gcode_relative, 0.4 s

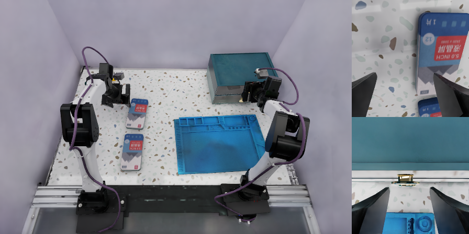R 459 -417 121, 84 1 -54, 1 -100 0, 64. L 465 244 73, 33 -19 -92, -16 -98 15, 86. Camera -158 30 957, 51 -6 -86, -8 -100 2

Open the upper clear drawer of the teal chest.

T1 G91 G1 X1.2 Y-0.2 Z0.2 A0.1 B0.0 C0.1 S63.9
